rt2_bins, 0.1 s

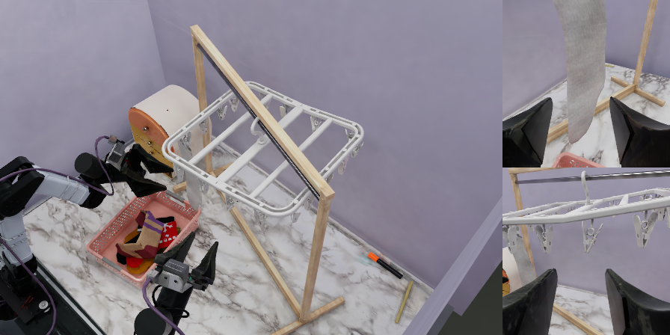R 270 -181 462, 85 29 43, 32 -95 0, 50. L 418 135 277, 51 -80 32, -84 -54 2, 61. Camera -86 -638 1371, 48 43 -76, 67 -74 0

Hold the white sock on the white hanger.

0 128 128 128 128 128 128 110 128 128 128 128 128 128 78
